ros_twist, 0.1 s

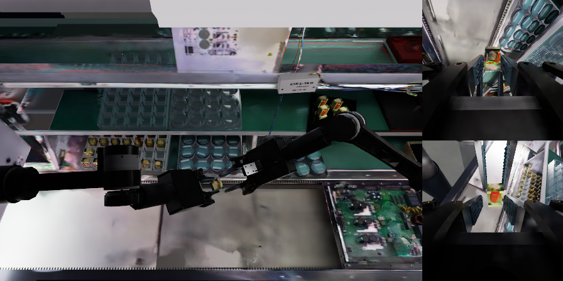R 372 -109 289, -3 65 -76, 90 34 26, 38. L 360 -63 287, 40 -45 -80, 90 36 25, 30. Camera 58 -63 1016, 53 0 -85, 0 -100 0

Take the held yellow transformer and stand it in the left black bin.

right_twist: {linear: {x: 0.000, y: 0.000, z: 0.000}, angular: {x: 0.00, y: 0.00, z: 0.00}}
right_gripper: {position: 0.040}
left_twist: {linear: {x: 0.008, y: -0.003, z: -0.005}, angular: {x: 0.00, y: 0.00, z: 0.00}}
left_gripper: {position: 0.028}
